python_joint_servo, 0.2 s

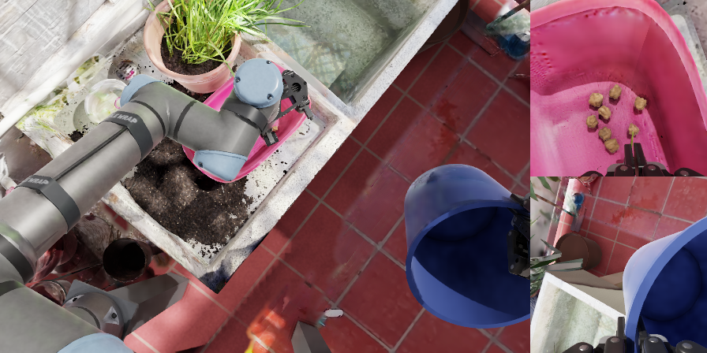R joints -67 -70 -101 -73 79 110, 482 -294 433, 46 0 -89, -89 -1 -46, 12. L joints -98 -110 -105 -51 93 34, 561 107 71, 7 3 -100, -67 -74 -7, 5. Camera 319 1 960, 15 6 -99, 36 -93 0
right.servo_j([-1.163, -1.219, -1.761, -1.281, 1.386, 1.924])
right.gripper.move(0.012)
left.servo_j([-1.708, -1.927, -1.840, -0.884, 1.618, 0.593])
left.gripper.move(0.005)

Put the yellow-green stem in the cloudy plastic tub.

right.gripper.move(0.000)
left.servo_j([-1.719, -1.856, -1.905, -0.852, 1.653, 0.453])
left.gripper.move(0.000)
